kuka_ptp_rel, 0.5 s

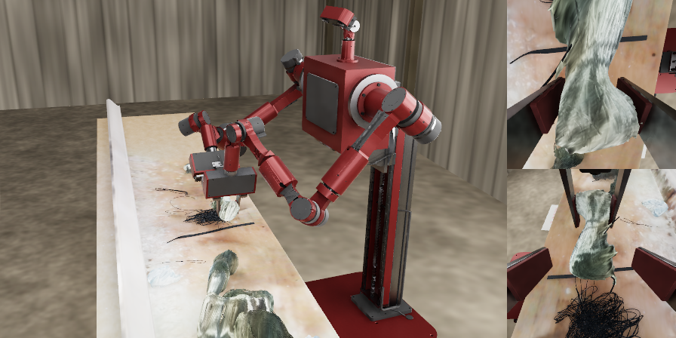R joints 147 -86 -122 -77 69 92 -41, 452 5 137, 1 70 -71, 100 -2 0, 92. L joints -129 -93 146 -101 -41 108 19, 457 93 111, 0 -26 -97, -100 3 -1, 53. Camera 942 1678 855, -32 -88 -34, -94 34 0

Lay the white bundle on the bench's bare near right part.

R: PTP_REL {A1 -0.24, A2 -0.94, A3 -0.63, A4 1.51, A5 -0.76, A6 -1.30, A7 -0.82}
R: GRIP(91.3)
L: GRIP(12.3)
